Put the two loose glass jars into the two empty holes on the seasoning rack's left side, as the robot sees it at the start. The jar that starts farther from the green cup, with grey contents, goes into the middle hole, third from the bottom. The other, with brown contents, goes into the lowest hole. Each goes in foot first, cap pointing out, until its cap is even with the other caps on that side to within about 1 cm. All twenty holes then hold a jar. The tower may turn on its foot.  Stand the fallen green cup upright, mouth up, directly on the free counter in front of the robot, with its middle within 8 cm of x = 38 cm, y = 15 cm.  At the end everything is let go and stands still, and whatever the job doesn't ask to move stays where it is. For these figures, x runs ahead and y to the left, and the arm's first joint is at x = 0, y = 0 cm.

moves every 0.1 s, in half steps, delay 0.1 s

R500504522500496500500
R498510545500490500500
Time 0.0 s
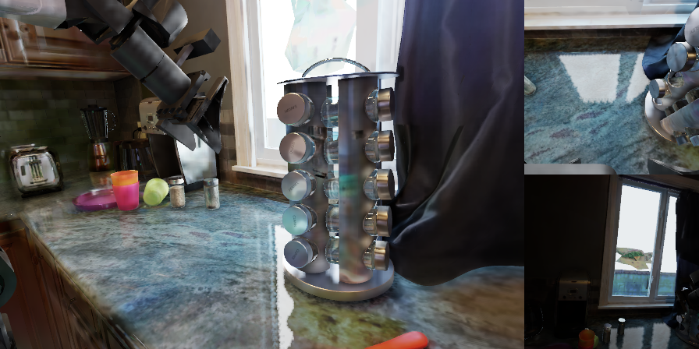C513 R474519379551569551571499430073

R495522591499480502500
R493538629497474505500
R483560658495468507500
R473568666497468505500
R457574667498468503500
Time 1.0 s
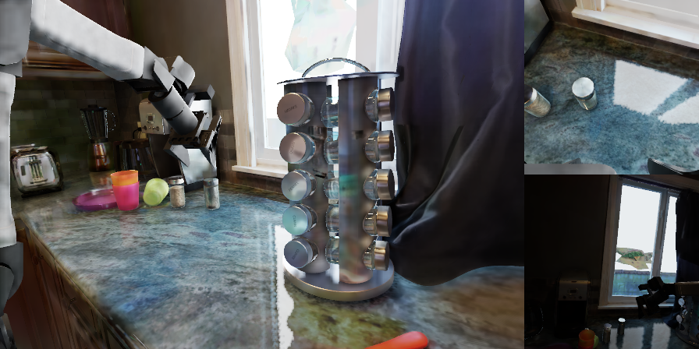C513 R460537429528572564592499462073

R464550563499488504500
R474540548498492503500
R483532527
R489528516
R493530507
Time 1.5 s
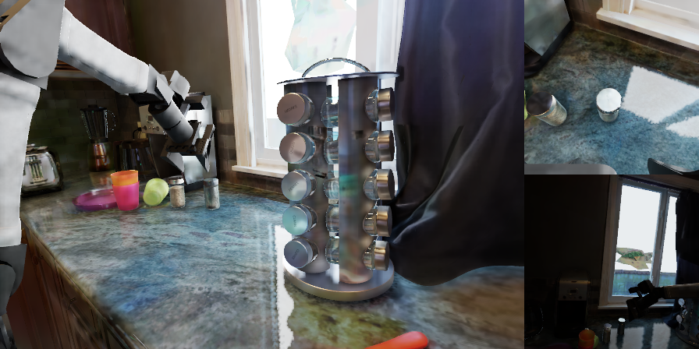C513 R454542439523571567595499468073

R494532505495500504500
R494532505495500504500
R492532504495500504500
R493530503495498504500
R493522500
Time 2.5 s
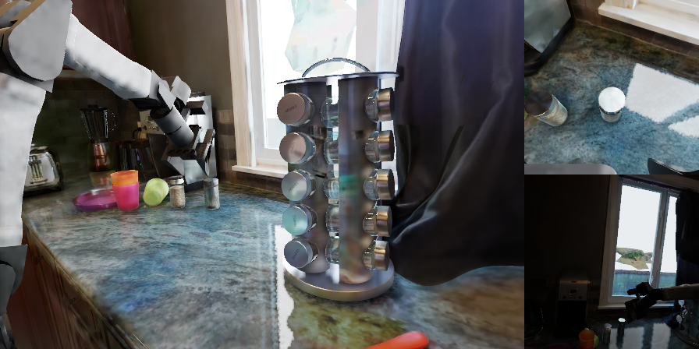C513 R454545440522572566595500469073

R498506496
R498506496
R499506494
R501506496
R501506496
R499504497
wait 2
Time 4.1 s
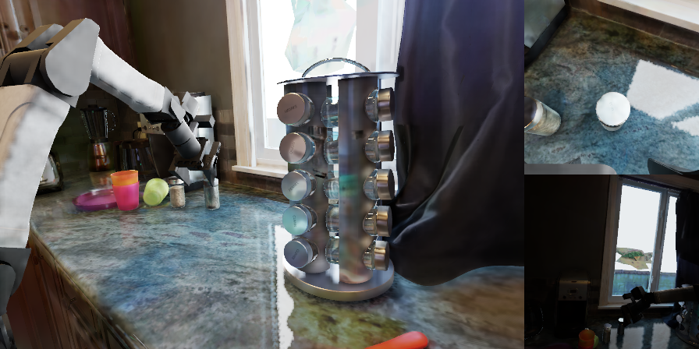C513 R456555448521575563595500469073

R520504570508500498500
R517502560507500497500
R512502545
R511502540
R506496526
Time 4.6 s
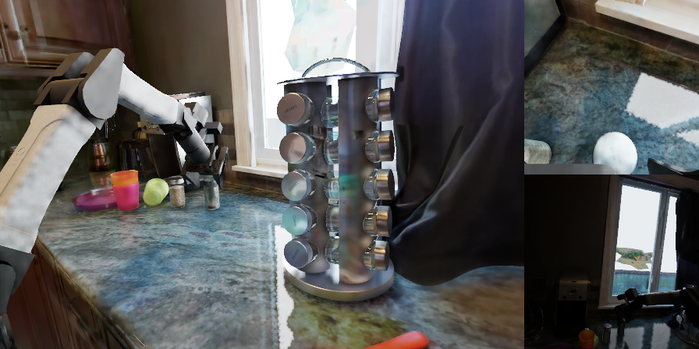C513 R459560460521572566595500469073

R503492517
R502488508
R503486507
R503486507
R503486507
R502490504
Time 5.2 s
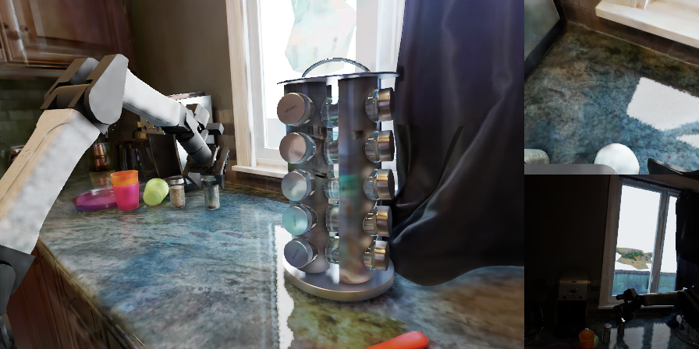C513 R460560462521571567595500469073

hold
R497508493
R497514491493500503500
R497510493
R499502497
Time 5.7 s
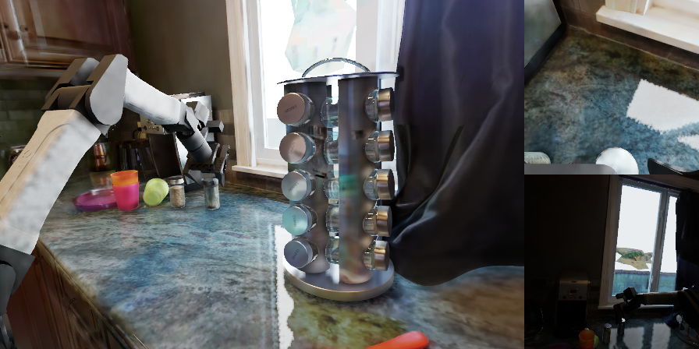C513 R460559463521572566595500469073

R502494501
R502492504
R502494504
R501496503
R501496503
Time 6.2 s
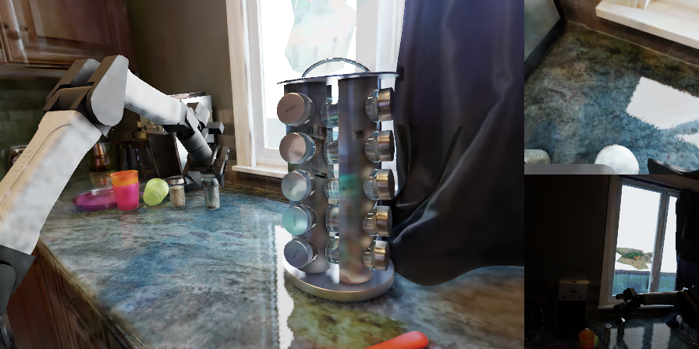C513 R460560462521573565595500469073

R502496501503500499460
R502496501503500499460
R502496501503500499460
R502496501503500499460
R502496501503500499460
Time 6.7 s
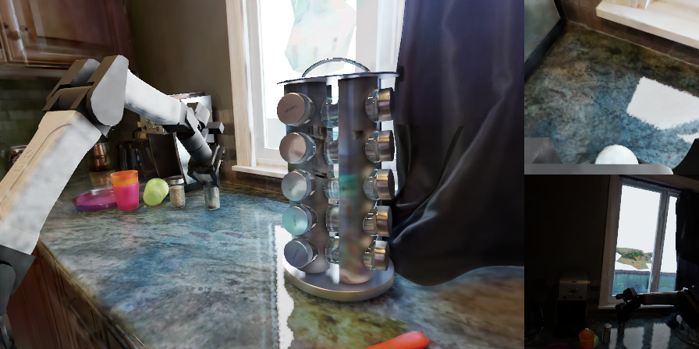C513 R459560462521573565595500469041

R502496501503500499460
R502476501
R502454501
R497426483
R493396468501500498490
R503392453495496489490
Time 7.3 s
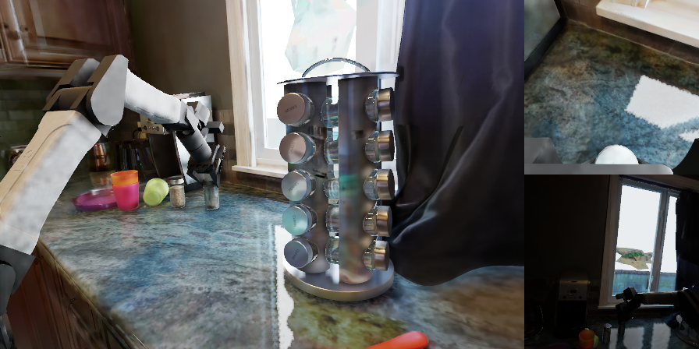C513 R459559461520574564595500469041

R517382444492494480490
R543386438482486463490
R562400431471478451490
R581410415456470440490
R593418397442466436490
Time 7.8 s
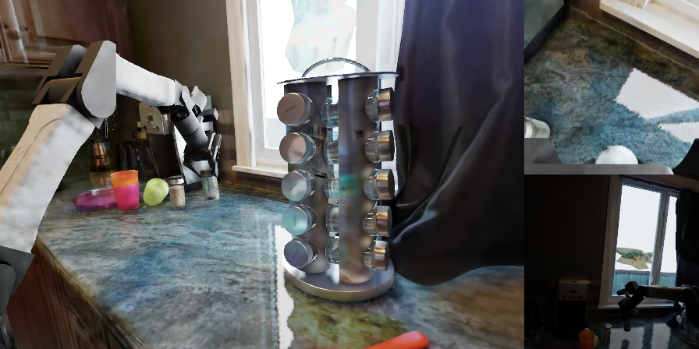C513 R461549453523579557597487478041

R601420383432462436490
R603424377425460436490
R595432374417456440490
R586442370409454445490
R576444373404452453490
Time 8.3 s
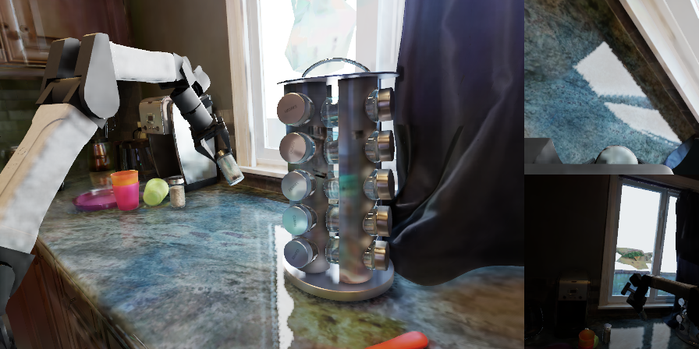C513 R476535438540583538587453511041

R573442378402452456490
R566442387404454463490
R560442393407458469490
R554458404418464477490
R551474409428468481490
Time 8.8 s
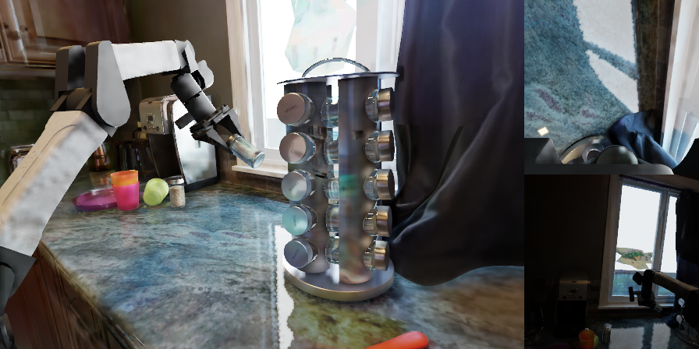C513 R486525423552585512568451555041

R549498415437472486490
R549508419448474488490
R552492436467474484490
R556472454485476480490
R555456470496480478490
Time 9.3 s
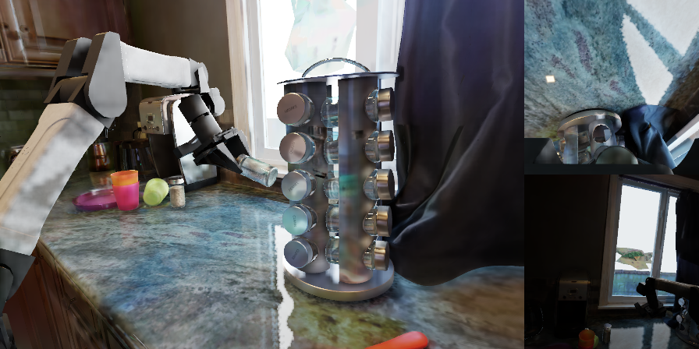C513 R491536407549586487557480580041

R550454481500482478490
R539452493503488478490
R529452496504492481490
R523448499503494482490
R521446495503496482490
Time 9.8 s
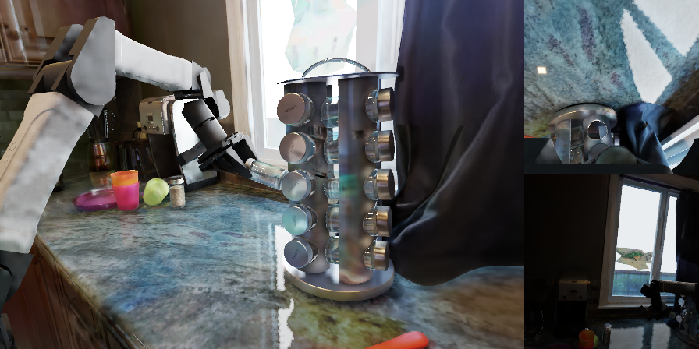C513 R495538405552585489550480584041

R518448491501498484490
R518448491501498484490
R516454491503500485490
R513464492502500490490
R507482493
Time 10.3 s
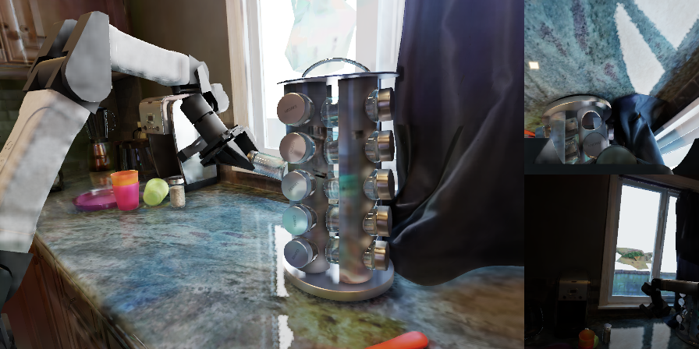C513 R497532405557582491547477585041

R502500497
R500510500
R497512501
R497512501
R497512501
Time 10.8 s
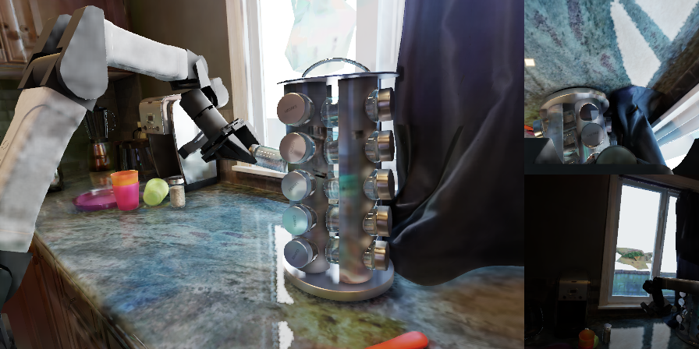C513 R498530404559580491547475585041

R499510502
R498508503
R498508503
R498506503
R499506502
R506506495499502502490
R513506485500506500490
R522506476500508500490
R526506469500510500490
R527502468500510500490
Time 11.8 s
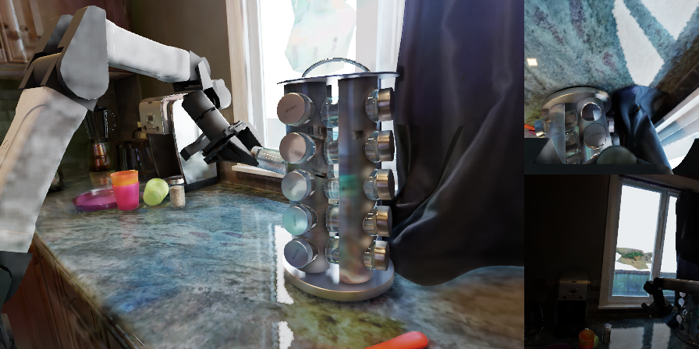C513 R500531401558580488550476584041

R526498469501510498490
R520498478501508498490
R515496481501506498490
R514494483
R514494483501506498490
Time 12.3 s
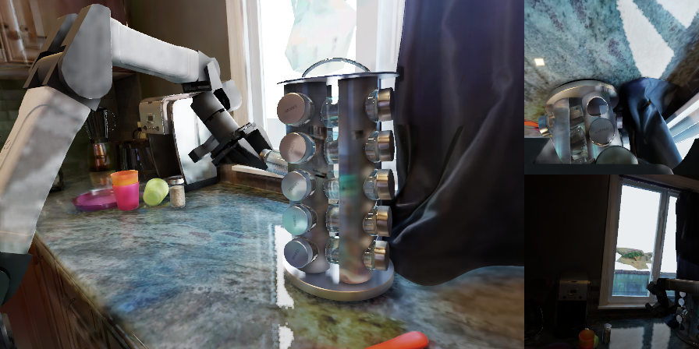C513 R504532397558580485554476581041

R513494485
R512492486
R507492490
R505492493
R502492497
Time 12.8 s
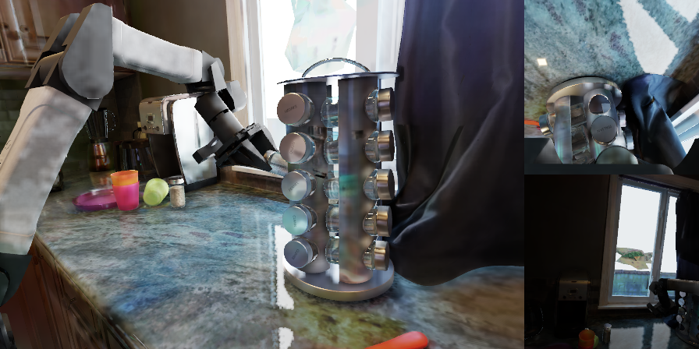C513 R506532394557580484555477580041

R502490497
R502490497
R502490497
R502490497
R501490498
R499492497
R498492499
R498492499
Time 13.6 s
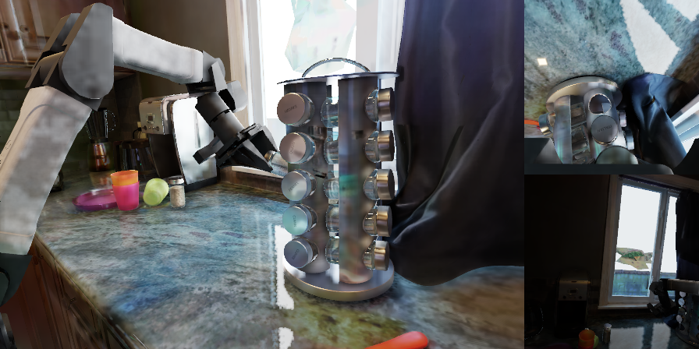C513 R506532394557580484555477580041

R500492500
R500496500
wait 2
R502494497
R502488494498500496490
R502490494
R502490494
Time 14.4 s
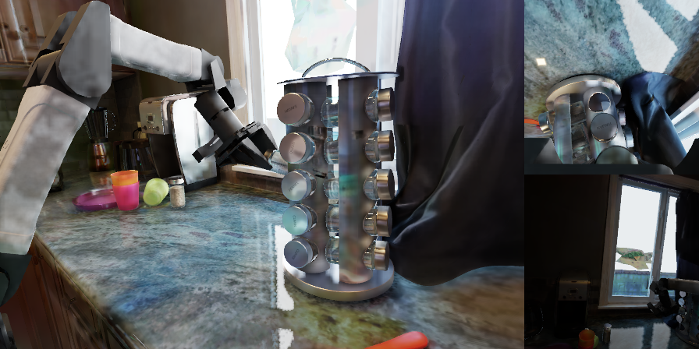C513 R506531394558580484555476580041

R502496497
R502498497
R502498497
R502498497
R502498497
R502498497
R502498497
R501496498
hold
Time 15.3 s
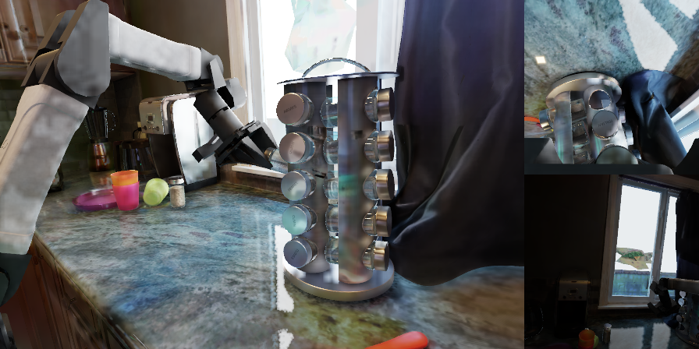C513 R506530393559579484555476580041

hold
hold
hold
hold
hold
hold
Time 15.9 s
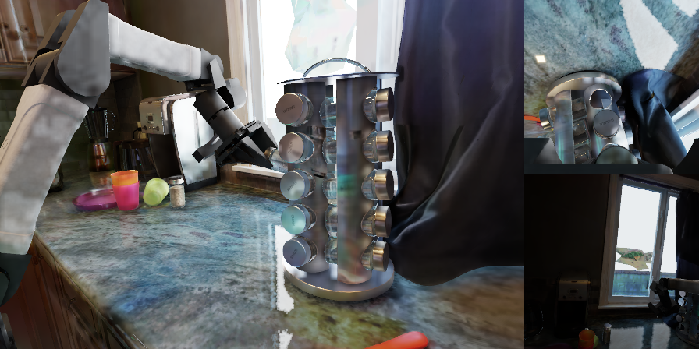C513 R507530393559579483555476580041

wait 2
R505500496
R511502491
R515506486498500496490
R516510484496500492490
R513516485494502488490
R512516486490502486490
R508514491492502490490
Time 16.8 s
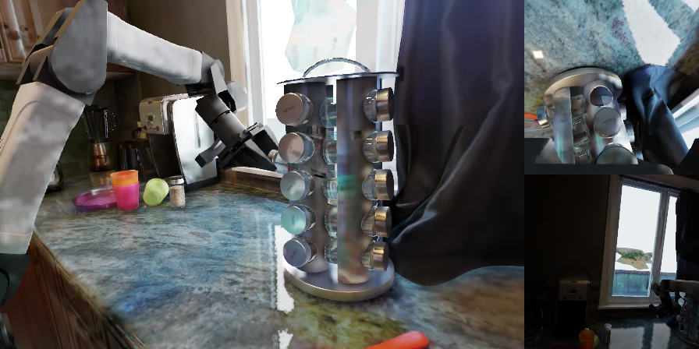C513 R509531391563576482554475581041

R505510496495500494490
R501508498
R500508500
R500508500
R500506500
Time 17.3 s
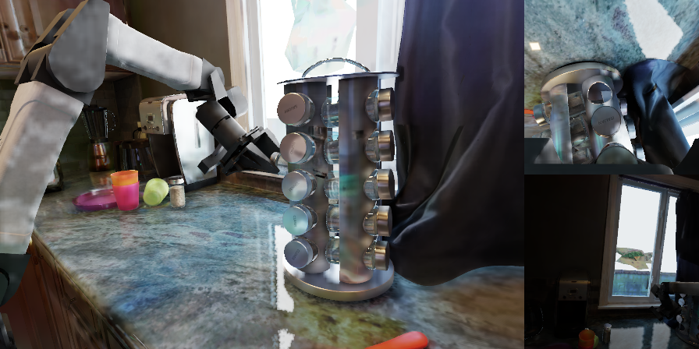C513 R510532390565573480553475581041

R498506499
R497506501
R497506501
R499506502
R499506502
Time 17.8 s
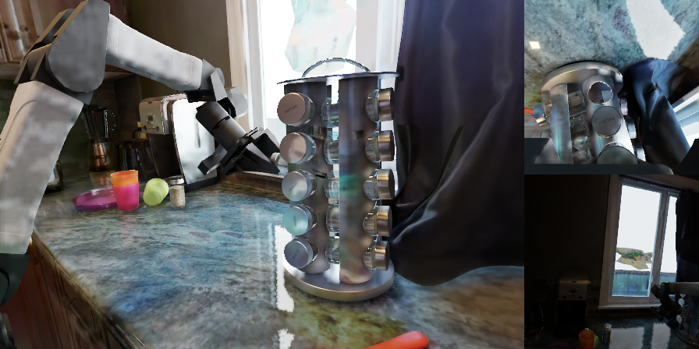C513 R510532390565573480553475581041

R499504502
R499504502
R499504502
R499504502
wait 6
R508504496
R515504489500502500490
R523504484
R528504481502504501490
R520504485
R511504491
R503504495
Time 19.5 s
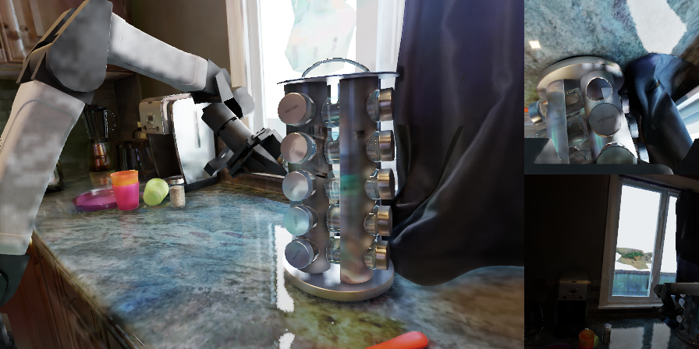C513 R513532387565573479554475580041

R499504497
R499504497
R499504497
R499504497
R499504497
R499504497
hold
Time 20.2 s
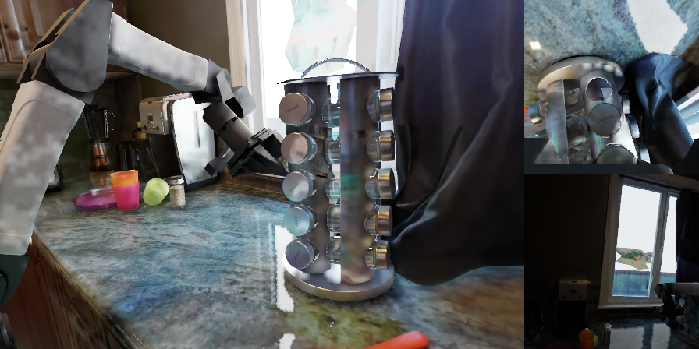C513 R513533387565573479554475580041

hold
R508502491
R517504485
R524504480
R528504478
R520504485
R510502492
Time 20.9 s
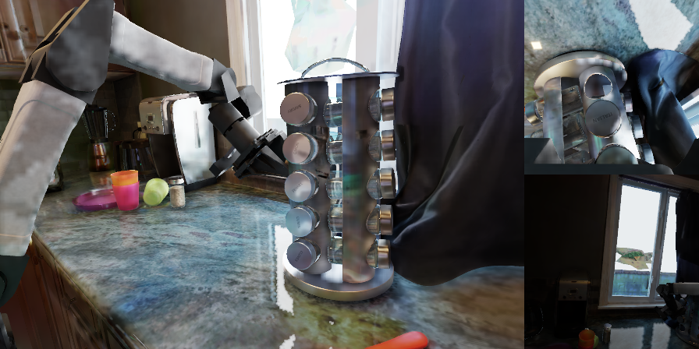C513 R517533384564574479555475580041

hold
hold
hold
hold
hold
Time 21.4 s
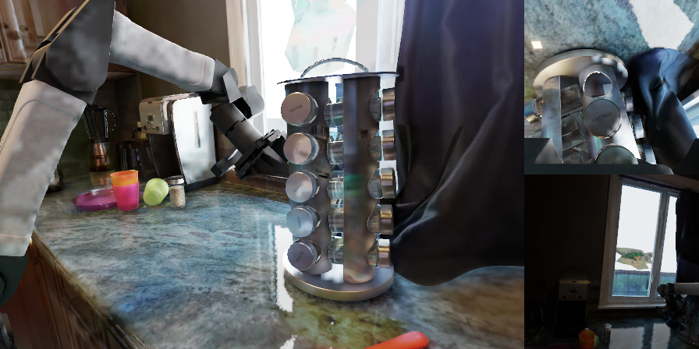C513 R517533384564574479554476580041

hold
hold
hold
R499500497500502500522
R499500497500502500522
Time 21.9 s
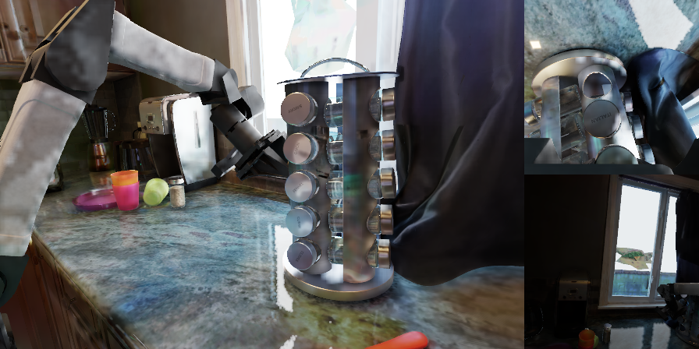C513 R518534384564574479554475580041

R499500497500502500521
hold
R495500504
R495500507
R495500507
R479496512
R464492521
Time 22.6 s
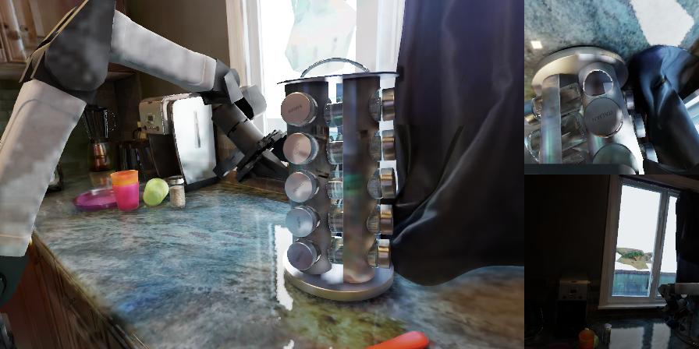C513 R518534383564573478555475580063

R437476534498500499511
R415460546497498501511
R409452551507502500506
R414450550516506501500
R424480547533516506500
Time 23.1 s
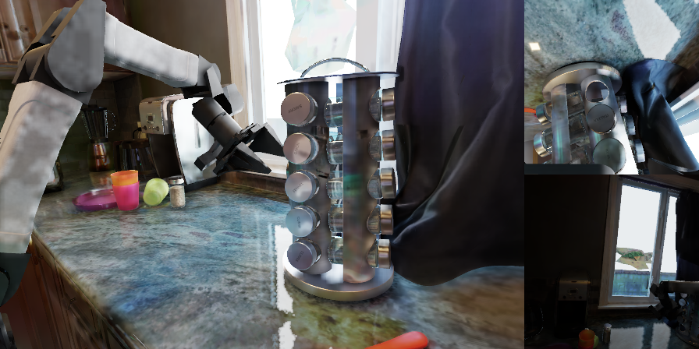C513 R504528394566573482553472580074

R430510549545520509500
R421544565562524516500
R410560584576526524500
R397566604587528529500
R390566616595530532500
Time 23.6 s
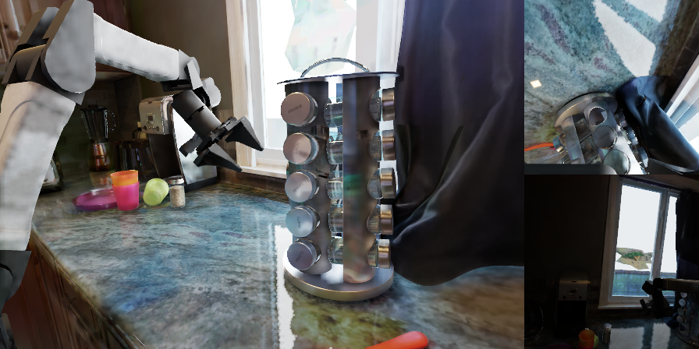C513 R492531403562579495563454563074

R382558625597530538500
R375552628598530544500
R366542631596530552500
R356534631591528558500
R346524631586526565500
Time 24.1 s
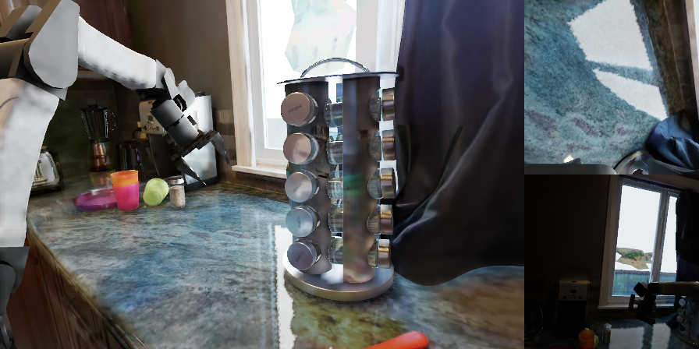C513 R467542423545584531583448519074

R337516626581522569500
R343506610571518569500
R350496598564516569500
R371488584553512561500
R389484572544508555500
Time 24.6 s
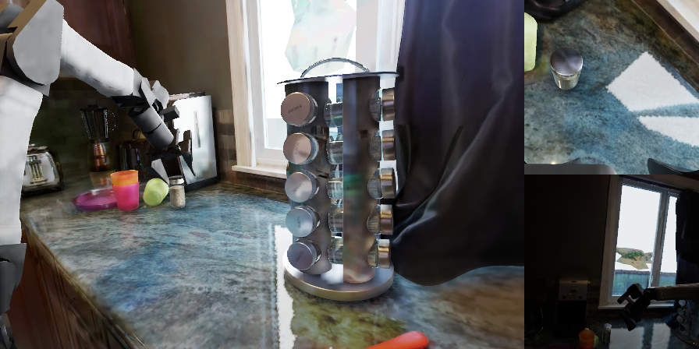C513 R441546439522579558597479492074

R415484556535504541500
R434486542526502533500
R455488530518500523500
R470488523514498515500
R476490517510496510500
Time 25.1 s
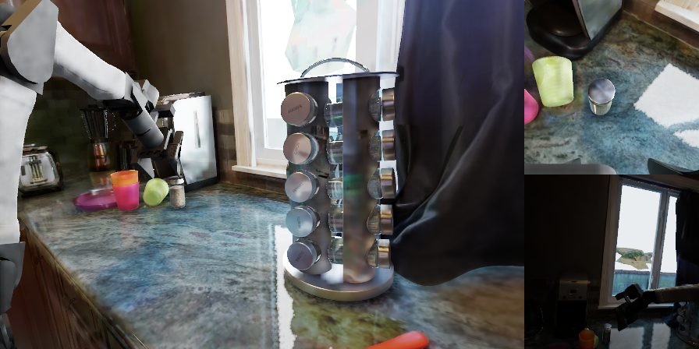C513 R432545444513574566599496485074

R478492514507494507500
R479492512507494507500
R479492512507494505500
R483494510507494505500
R488496506503496502500
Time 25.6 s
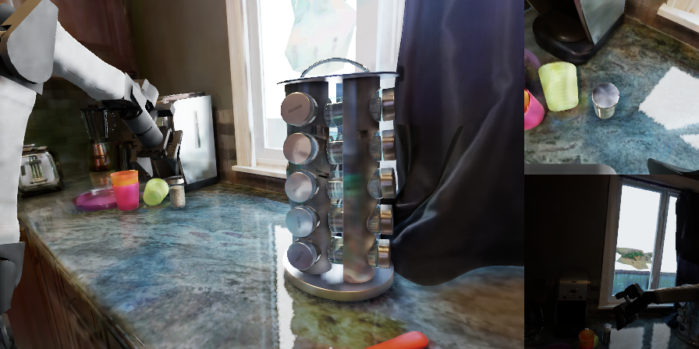C513 R430545446511572568599498486074

R495498504
hold
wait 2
R504510519
R504520539
R505534569502500501500
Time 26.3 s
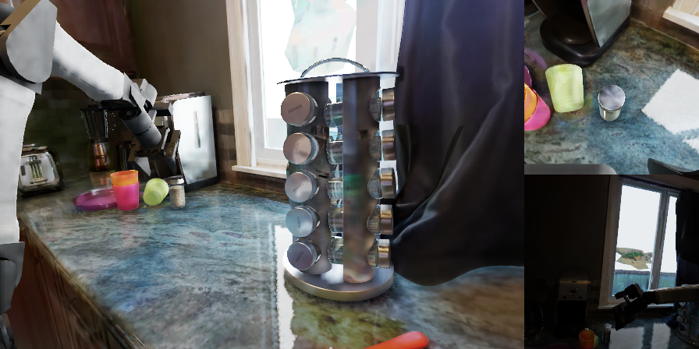C513 R429544446509571569599500487074

R508554593
R507572592
R505580581493498503500
R504570564494498501500
R506558555
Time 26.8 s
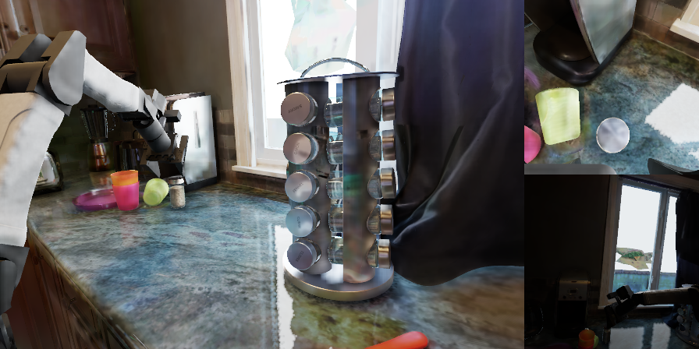C513 R430550462508570571599501488074

R505550542
R505548538493500500500
R504546522491500499500
R502546508490500500500
R501550496487500501500
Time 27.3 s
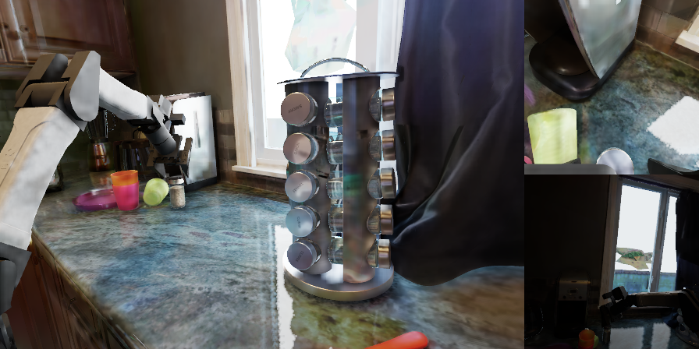C513 R431552470508567574599501488074

R500550493486500500500
R500550493486500500500
R500550493487500501500
R500546493487500501500
R500534490488500499500
R500516493493500500500
